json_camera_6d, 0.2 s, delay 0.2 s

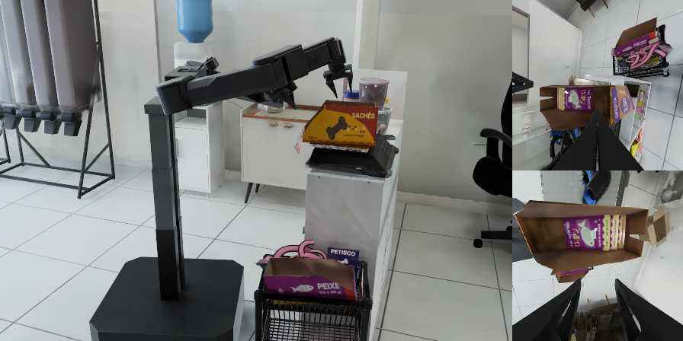R 319 -283 1815, 31 89 33, 93 -22 -29, 51. L 145 -247 1917, 52 80 -30, -70 60 37, 0. Base. Camera 659, 0 -94 -34
{"right": {"position": [0.319, -0.283, 1.815], "rotation": [0.185, -0.397, 0.899, 0.933, -0.215, -0.288], "gripper": 0.051}, "left": {"position": [0.145, -0.247, 1.917], "rotation": [-0.477, -0.012, -0.879, -0.705, 0.602, 0.375], "gripper": 0.000}, "base": [0.000, 0.000, 0.000]}

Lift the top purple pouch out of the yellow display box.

{"right": {"position": [0.319, -0.283, 1.815], "rotation": [0.185, -0.398, 0.899, 0.933, -0.215, -0.287], "gripper": 0.050}, "left": {"position": [0.145, -0.247, 1.917], "rotation": [-0.477, -0.012, -0.879, -0.704, 0.603, 0.374], "gripper": 0.000}, "base": [0.020, 0.000, 0.013]}
